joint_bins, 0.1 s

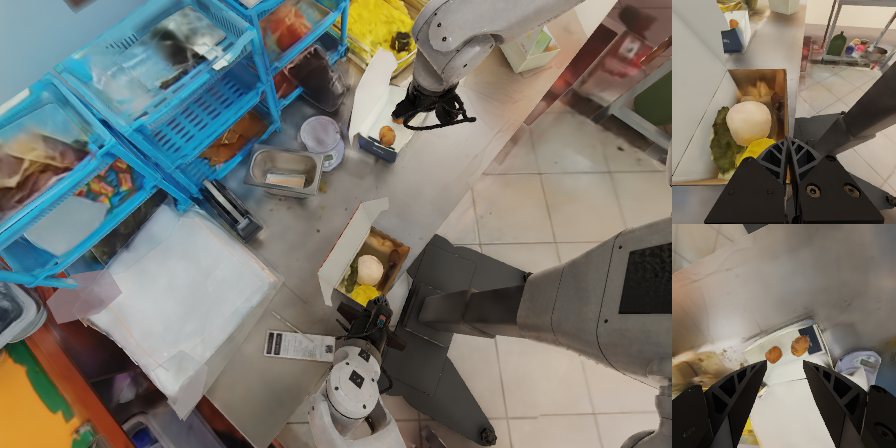R joints 51 -61 -73 -106 17 -17 54, 406 -285 173, 3 -22 -97, 52 83 -17, 43. L joints 19 -20 11 -107 -38 3 -48, 306 117 61, -9 -70 -70, -99 12 0, 3. Camera 392 191 770, 11 -26 -96, -91 -41 1

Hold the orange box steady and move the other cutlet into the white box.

128 128 128 128 128 128 128 126 128 128 128 128 128 128 128 0
